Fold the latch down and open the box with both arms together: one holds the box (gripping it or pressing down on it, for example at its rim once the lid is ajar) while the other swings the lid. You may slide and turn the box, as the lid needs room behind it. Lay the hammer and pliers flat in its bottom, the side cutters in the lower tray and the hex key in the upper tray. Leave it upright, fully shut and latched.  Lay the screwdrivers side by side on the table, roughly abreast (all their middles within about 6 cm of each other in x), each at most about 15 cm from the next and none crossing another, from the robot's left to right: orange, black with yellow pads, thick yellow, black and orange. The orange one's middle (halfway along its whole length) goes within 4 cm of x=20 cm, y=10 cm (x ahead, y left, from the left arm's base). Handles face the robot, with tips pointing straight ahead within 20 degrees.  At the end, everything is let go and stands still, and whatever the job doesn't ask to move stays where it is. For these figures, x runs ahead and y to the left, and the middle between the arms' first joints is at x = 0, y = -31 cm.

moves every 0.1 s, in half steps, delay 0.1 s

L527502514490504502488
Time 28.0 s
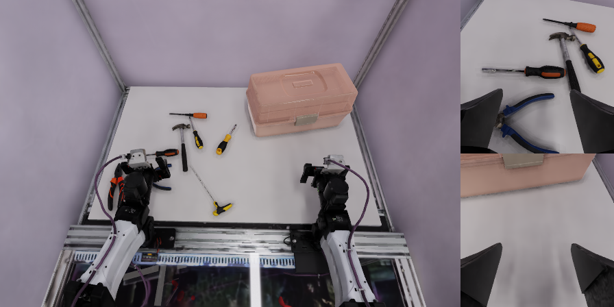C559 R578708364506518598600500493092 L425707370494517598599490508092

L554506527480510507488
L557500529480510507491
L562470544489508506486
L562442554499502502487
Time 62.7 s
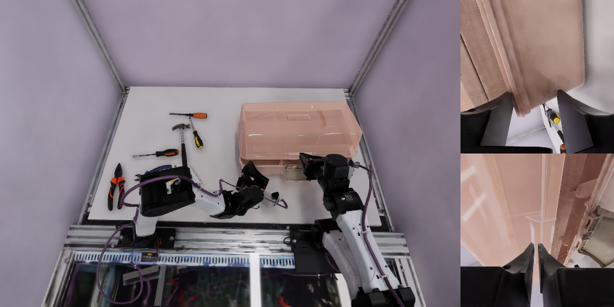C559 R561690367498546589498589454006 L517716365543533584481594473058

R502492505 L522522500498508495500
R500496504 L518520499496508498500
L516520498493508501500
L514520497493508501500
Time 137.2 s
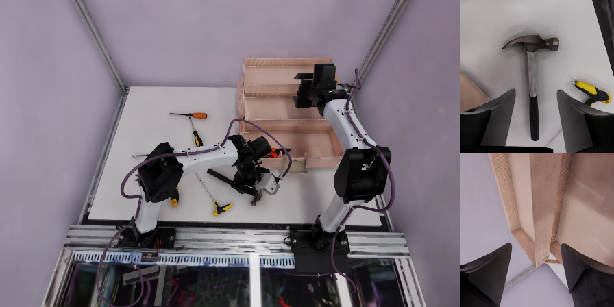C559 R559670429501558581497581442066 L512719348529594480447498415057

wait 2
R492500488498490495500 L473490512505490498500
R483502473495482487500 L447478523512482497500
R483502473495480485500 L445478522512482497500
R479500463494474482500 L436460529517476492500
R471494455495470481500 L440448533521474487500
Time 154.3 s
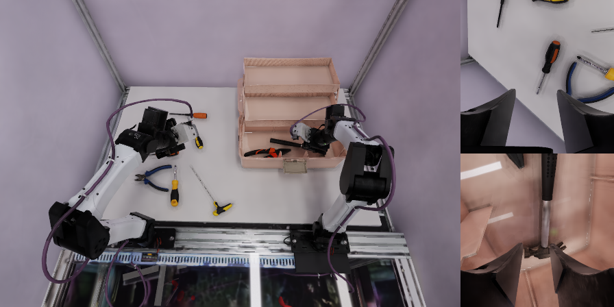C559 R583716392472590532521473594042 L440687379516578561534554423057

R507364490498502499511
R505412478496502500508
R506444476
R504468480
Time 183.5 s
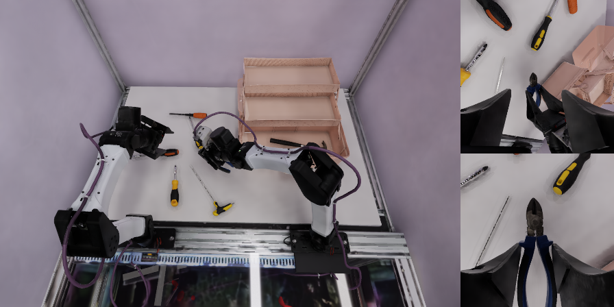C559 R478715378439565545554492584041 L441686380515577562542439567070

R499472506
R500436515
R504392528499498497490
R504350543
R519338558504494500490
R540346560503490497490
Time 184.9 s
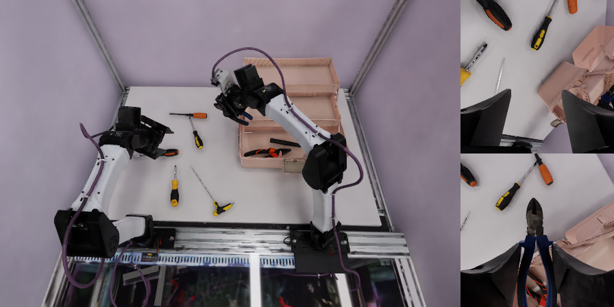C559 R495678407440565547554490584041 L441686380515577562542439567070

R557476539504480500490
R547476537504484500490
R551484534506484501490
R552494526506482501490
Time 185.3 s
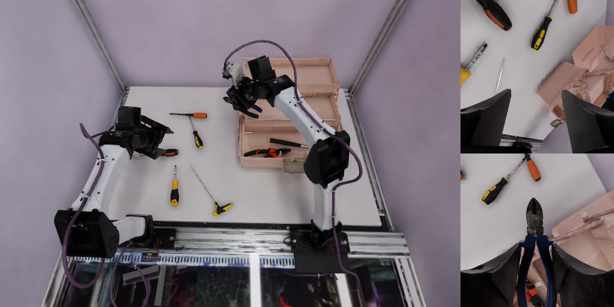C559 R505676415439564546552489585041 L441686380515577562542439567070

R558496527507480503490
R544496519506482502490
R554506521506484502490
R556514517506484502490
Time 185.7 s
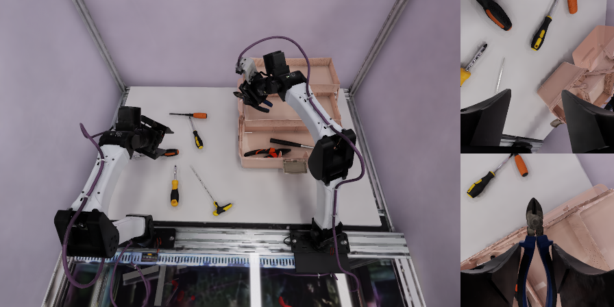C559 R515675420437562547551487585041 L441686380515577562542439567070

R563522516507482503490
R546516509507482503490
R552510511511484505490
R551500508515482506490
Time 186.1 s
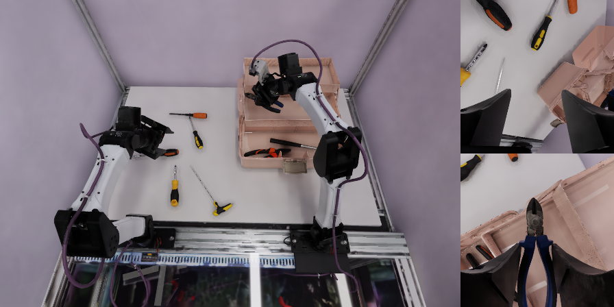C559 R528681424437563546550487586041 L441686380515577562542439567070

R560504508517482507490
R545492502515482506490
R539502501509484504490
R522512499501482503490
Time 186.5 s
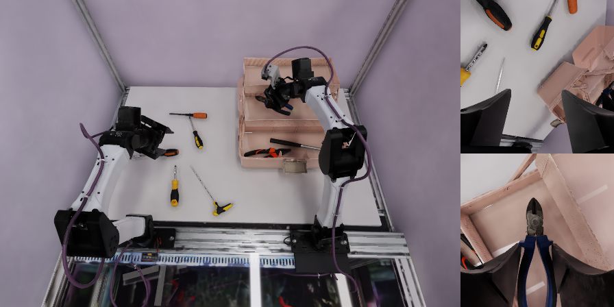C559 R537687426436562546549487586041 L441686380515577562542439567070

R509524493495482502490
R500550489485484500490
R497570488478486500490
R495562487483488499490
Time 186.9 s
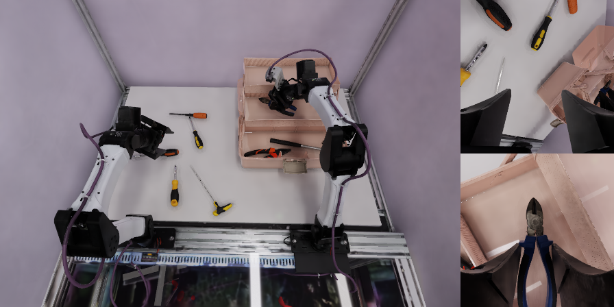C559 R540693427435564542546488588041 L441686380515577562542439567070

R492548488490490502490
R491518490498490504490
R492506488500490504490
R491498490500490504490
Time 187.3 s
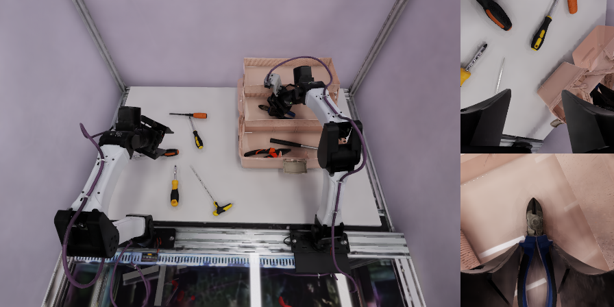C559 R540701427436567538545493589041 L441686380515577562542439567070

R492498488500490504490
R492498488498490504530
R492498488498492504530
R492498488498492504528
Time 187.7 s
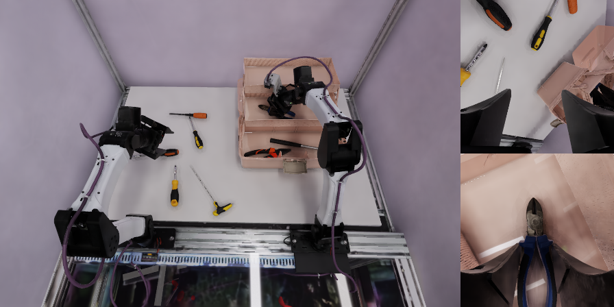C559 R540701427435566538544492589054 L441686380515577562542439567070

R495502487497494503500
R496504483493498501500
R498506484491500501500
R498506484491500501500
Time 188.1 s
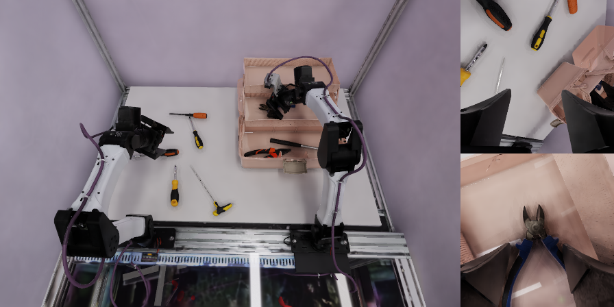C559 R539700428433564538542490590069 L441686380515577562542439567070

R500486485493500501500
R500464485493500501500
R498432488505500504500
R498404490517500507500
R502400496527502509500
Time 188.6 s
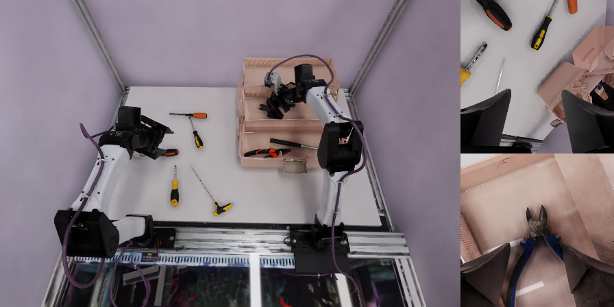C559 R539697426432564536541492591070 L441686380515577562542439567070

R502390505535504509500
R503416512529504508500
R504444521524506506500
R505472524516506503500
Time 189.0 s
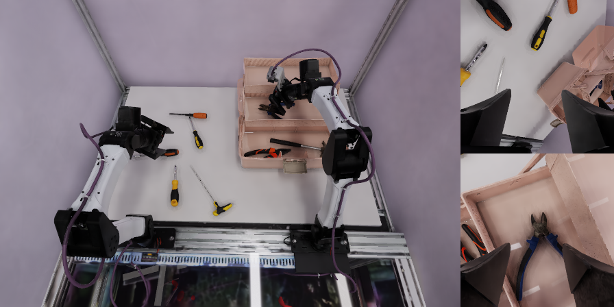C559 R538685424429558541540485590070 L441686380515577562542439567070

R506484522511506500500
R507480520511506500500
R507478520511506500500
R507480520511506500500
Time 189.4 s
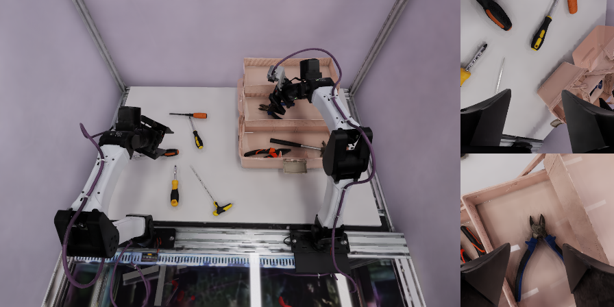C559 R538685424429557541540485590070 L441686380515577562542439567070

R506482516509504499500
R506486511507504499500
R504490506
R503492503
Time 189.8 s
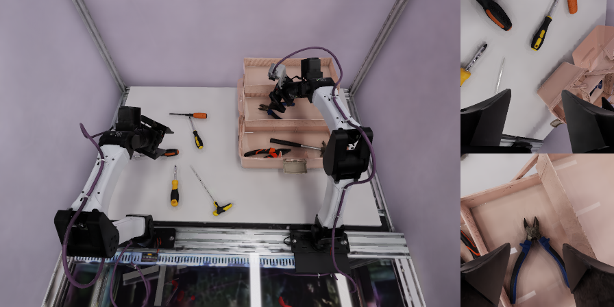C559 R539684426429555544542482589070 L441686380515577562542439567070

R504494502
R502496501
hold
hold
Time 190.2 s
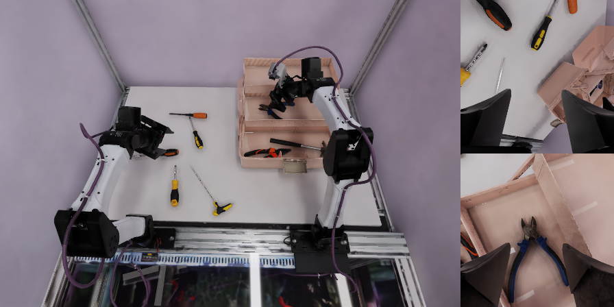C559 R539683426430555546543481588070 L441686380515577562542439567070

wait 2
R486498470497490501500
R475496442496480500500
R468496426494474499500
R459506407489466500492
